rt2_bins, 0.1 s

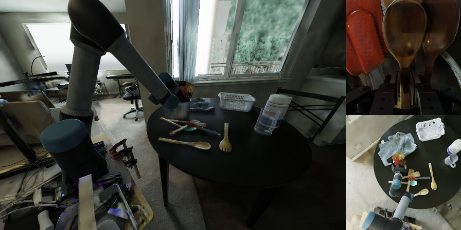R 682 58 140, 69 6 -72, 13 -99 4, 14. Camera 70 -490 444, 59 66 -46, 74 -68 -3

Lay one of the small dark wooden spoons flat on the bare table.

0 128 128 128 128 128 128 211
